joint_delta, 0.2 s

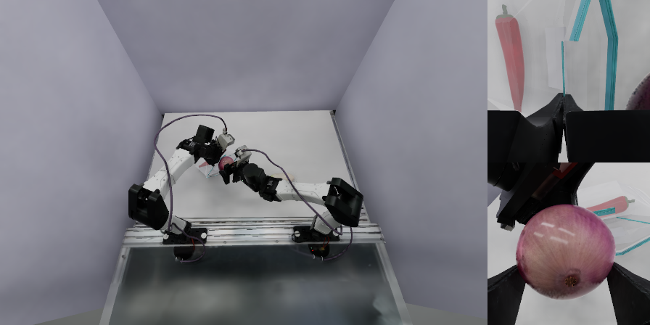R joints 62 89 52 24 19 22, 258 95 195, 71 67 -23, 61 -74 -29, 76. L joints -23 86 72 -45 11 25, 322 150 159, 39 -38 -84, -76 -65 -6, 1. Camera -152 13 951, 50 1 -87, -1 -100 -2

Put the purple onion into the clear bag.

R499499480518524507478 L500500500500501500499
